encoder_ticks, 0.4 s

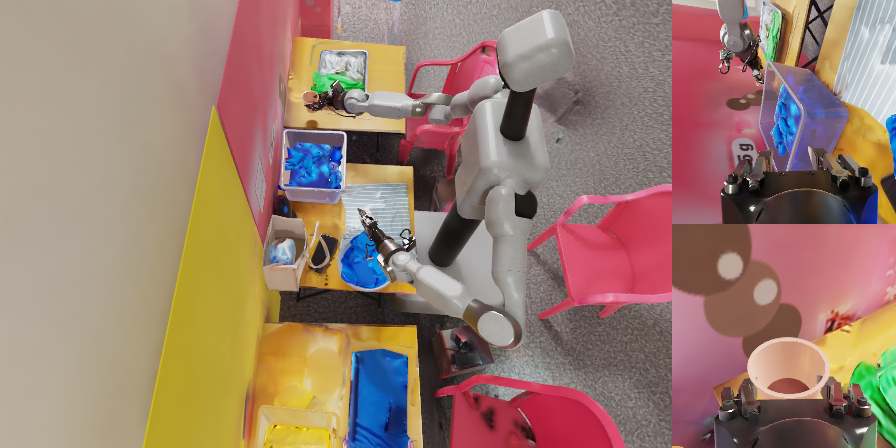R joints -40 61 28 56 37 -22 17, 665 -589 109, 72 -43 -54, -51 -86 0, 63. L joints 50 -18 15 -116 36 -18 -1, 412 86 279, 47 -81 -36, -22 28 -93, 40. Camera 468 826 1669, 2 -45 -89, -100 -6 1
1594,2738,2366,2686,2471,1796,2243,63,2616,1845,2220,724,2461,1846,2038,40

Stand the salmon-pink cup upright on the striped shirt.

1458,2723,2400,2849,2498,1769,2253,21,2616,1845,2220,724,2461,1846,2038,40
